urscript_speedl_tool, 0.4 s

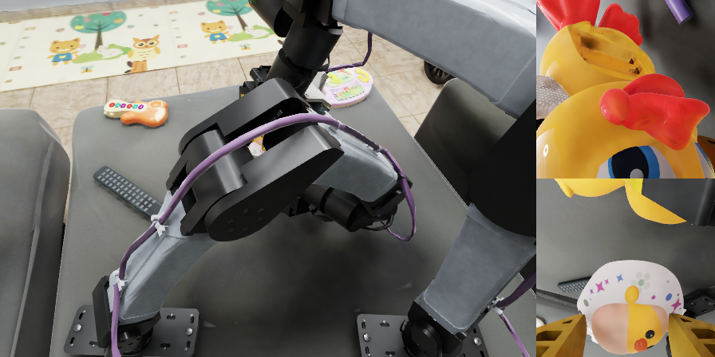R -5 341 337, -37 93 -4, 50 16 -85, 49. L 44 463 355, -56 36 75, -11 86 -49, 82. Camera 551, 2 81 58, 100 -2 0

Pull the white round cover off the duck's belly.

speedl(in_tool([0.000, 0.000, 0.000, 0.00, 0.00, 0.00]), a=5) # right
rq_move(172) # right
speedl(in_tool([0.001, -0.001, -0.002, 0.02, 0.01, 0.01]), a=5) # left
rq_move(142) # left
